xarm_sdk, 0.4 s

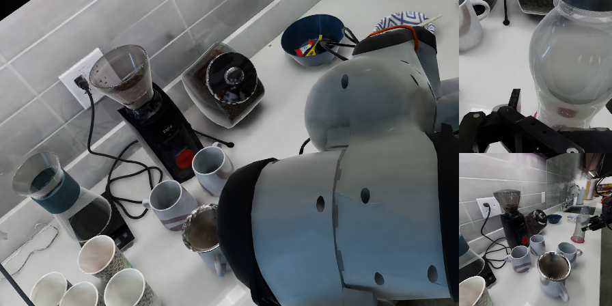R 608 156 104, 33 76 -56, 91 -42 -4, 88. Camera -1 -1 846, 54 39 -75, 23 -92 -31
arm.set_servo_cartesian([607.9, 156.5, 103.6, -175.9, -55.9, 61.7])
arm.set_gripper_position(847)

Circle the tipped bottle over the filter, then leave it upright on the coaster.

arm.set_servo_cartesian([615.8, 164.4, 97.1, -179.5, -55.9, 63.9])
arm.set_gripper_position(849)
